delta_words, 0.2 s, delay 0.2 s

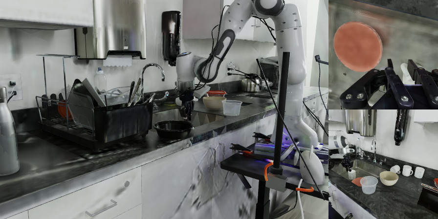R 125 338 1414, 8 98 16, -49 18 -86, 30. Camera 353, 0 20 98, 100 -1 0

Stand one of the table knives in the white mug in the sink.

R left 51 up 91 near 64 tipnear 11 cw 2 tipleft 5 open 1
